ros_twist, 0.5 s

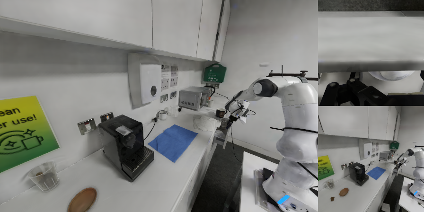R 519 337 -81, -3 25 -97, -100 -3 2, 88. Camera -706 290 544, 71 61 -36, 65 -76 0

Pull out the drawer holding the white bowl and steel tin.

twist: {linear: {x: 0.002, y: -0.143, z: 0.001}, angular: {x: 0.00, y: -0.01, z: 0.01}}
gripper: {position: 0.088}
